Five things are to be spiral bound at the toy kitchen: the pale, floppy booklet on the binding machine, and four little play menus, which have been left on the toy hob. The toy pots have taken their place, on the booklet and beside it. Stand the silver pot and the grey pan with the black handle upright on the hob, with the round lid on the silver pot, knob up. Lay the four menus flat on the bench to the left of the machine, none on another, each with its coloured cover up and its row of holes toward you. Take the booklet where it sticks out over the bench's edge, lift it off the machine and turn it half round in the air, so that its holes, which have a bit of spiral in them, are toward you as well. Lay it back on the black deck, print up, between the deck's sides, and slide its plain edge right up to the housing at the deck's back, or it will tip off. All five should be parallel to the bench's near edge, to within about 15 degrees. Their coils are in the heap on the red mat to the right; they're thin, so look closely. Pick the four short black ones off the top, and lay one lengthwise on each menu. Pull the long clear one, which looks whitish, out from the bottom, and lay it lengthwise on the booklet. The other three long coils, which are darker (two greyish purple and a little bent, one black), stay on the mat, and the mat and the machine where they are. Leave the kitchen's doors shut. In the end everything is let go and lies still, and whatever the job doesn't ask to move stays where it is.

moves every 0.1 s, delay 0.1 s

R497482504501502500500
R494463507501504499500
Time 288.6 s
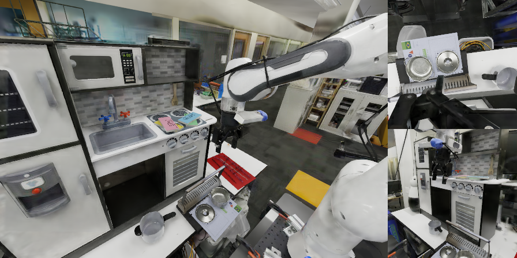C529 R540596379499598481417489445087e621496309

R486454519504510498500
R480452529506516497500
R477461536507520495500
R476471539507521494500
R474480542507522493500
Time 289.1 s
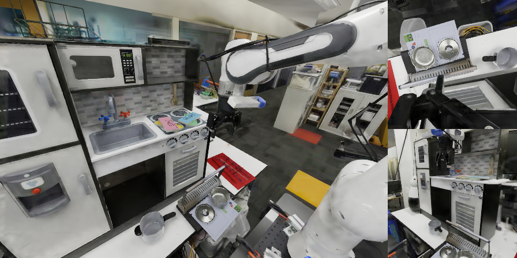C529 R534583387496599488410491458087e619496310

R473485543507522493500
R471487545507523494500
R470487546508523495500
R470487547509524495500
R469488547509524496500
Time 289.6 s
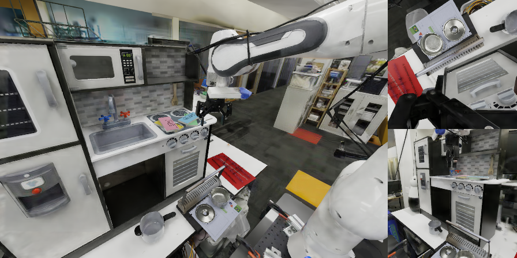C529 R525578399499600497402499481087e611496317

R468489548510525496500
R467489548510525497500
R467491549511525497500
R467491549511525497500
R467493548511525497500
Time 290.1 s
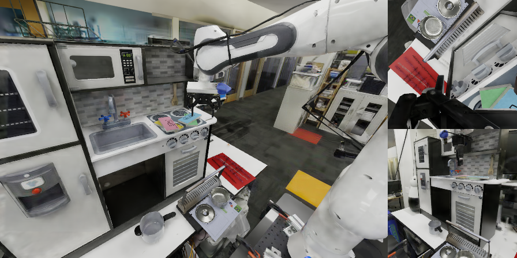C529 R515574416505599510401503514087e600498329

R467495547511526497500
R468498545511525497500
R470501541510523497500
R476501532507518497500
R481505526505513497500
